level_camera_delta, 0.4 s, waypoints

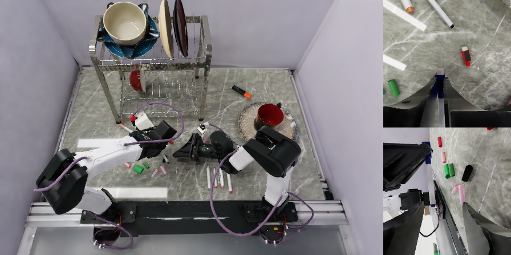R -31 889 385, -93 27 25, 30 95 8, 57. L -124 874 428, -17 76 63, 83 -23 51, 12. Camera 956, 2 87 50, 100 -2 0

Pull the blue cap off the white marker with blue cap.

R486484500505497508501 L503495503502500498488
